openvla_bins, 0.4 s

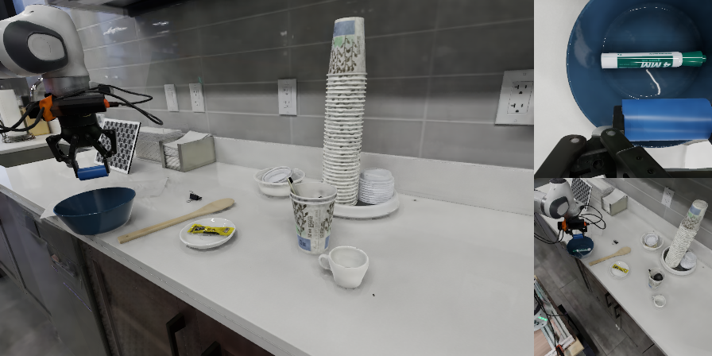R -421 -16 717, 6 94 35, -94 18 -30, 61. Camera 332, -5 -94 -33

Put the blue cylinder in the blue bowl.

128 128 128 128 128 128 61
